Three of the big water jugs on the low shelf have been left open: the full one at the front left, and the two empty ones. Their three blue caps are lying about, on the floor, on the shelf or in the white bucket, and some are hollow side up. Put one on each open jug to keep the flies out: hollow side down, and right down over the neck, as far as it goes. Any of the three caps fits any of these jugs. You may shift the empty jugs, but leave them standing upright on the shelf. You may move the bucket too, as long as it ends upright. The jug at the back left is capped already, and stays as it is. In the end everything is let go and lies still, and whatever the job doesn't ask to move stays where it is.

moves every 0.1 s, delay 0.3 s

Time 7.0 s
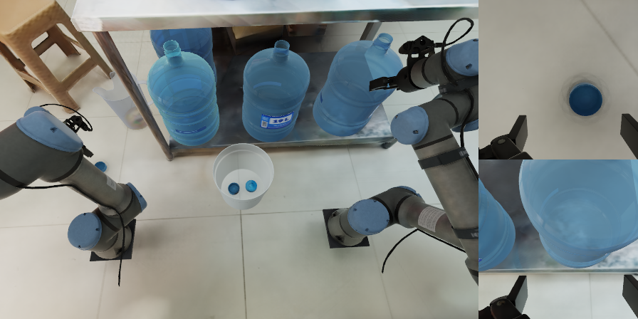C565 R621664394496587549600501506088 L322764380499600506579504439087

L501503498
hold
hold
hold
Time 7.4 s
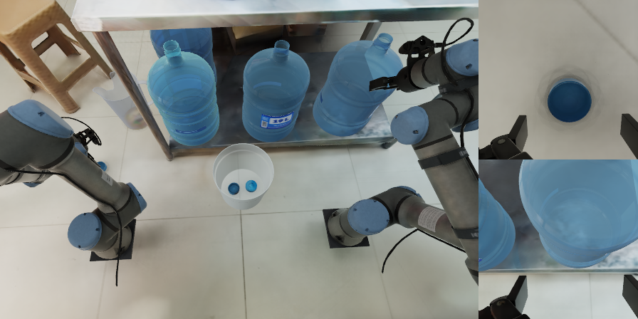C565 R621664394496587549600501506088 L325777375500600500572500431087

hold
L500506500500500500488
L500512500500500500488
L500517500500500500489
L500517500
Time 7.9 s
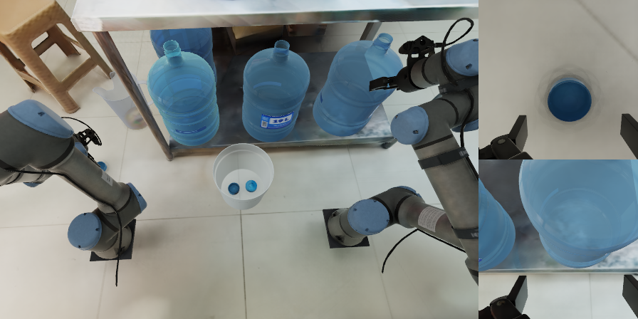C565 R621664394496587549600501506088 L325777375499600500572500431087

L500517500
L501518500
L501512500
L501512500
